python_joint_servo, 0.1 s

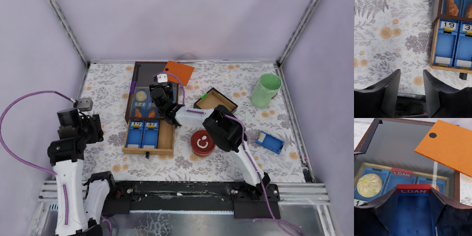R joints 51 131 91 21 39 13, 460 103 120, 95 17 -25, 18 -98 0, 51. L joints 11 40 53 -59 5 4, 184 335 220, 71 6 -71, 10 -100 1, 38. Camera -174 -3 966, 49 3 -87, 1 -100 -2
right.servo_j([0.883, 2.293, 1.585, 0.368, 0.682, 0.223])
right.gripper.move(0.051)
left.servo_j([0.195, 0.696, 0.930, -1.030, 0.093, 0.068])
left.gripper.move(0.038)

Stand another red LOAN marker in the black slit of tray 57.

right.servo_j([0.882, 2.294, 1.585, 0.355, 0.676, 0.220])
right.gripper.move(0.011)
